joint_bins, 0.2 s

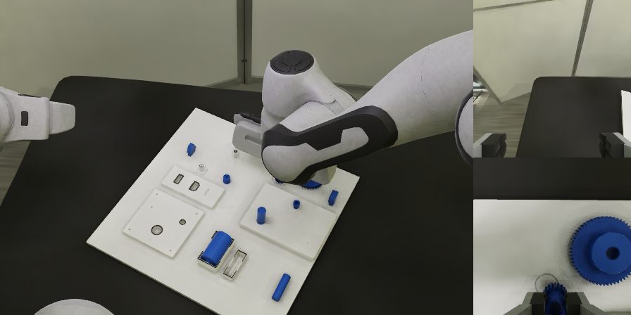R joints -4 47 32 -105 -36 140 118, 554 37 37, -3 0 -100, -40 -92 2, 15. L joints 95 36 -58 -125 119 185 -24, 518 482 209, 71 0 -71, 0 -100 0, 76. Camera -125 64 955, 61 5 -79, 9 -100 0

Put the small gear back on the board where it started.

127 128 129 128 127 128 129 0 128 128 128 128 128 128 128 255
